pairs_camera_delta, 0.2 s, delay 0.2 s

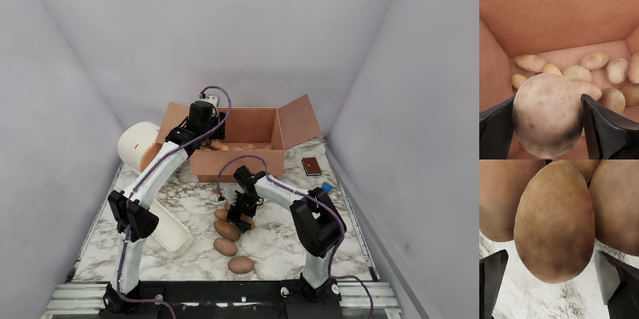R 17 250 823, -40 68 61, 21 -58 79, 92. L -101 -126 814, 18 -43 88, 98 12 -14, 64. Camera 851, 0 -62 -78

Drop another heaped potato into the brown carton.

R: position x=+1 y=+9 z=+9 rotation rx=-0.9 ry=+1.5 rz=-1.2 grip=-63 | L: position x=-9 y=-1 z=+8 rotation rx=+2.5 ry=-1.6 rz=-1.2 grip=+28
